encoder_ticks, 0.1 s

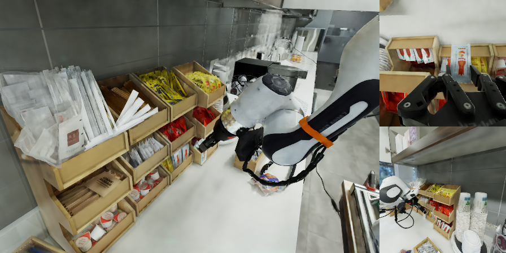R joints 78 25 -66 -139 -1 180 31, 608 80 153, 55 -21 -81, 20 97 -11, 39. Camera 371 656 557, 41 -78 -47, -87 -49 5
2933,2335,1298,462,2034,4100,2395,39

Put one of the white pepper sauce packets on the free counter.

3027,2244,1230,450,2009,3961,2370,0
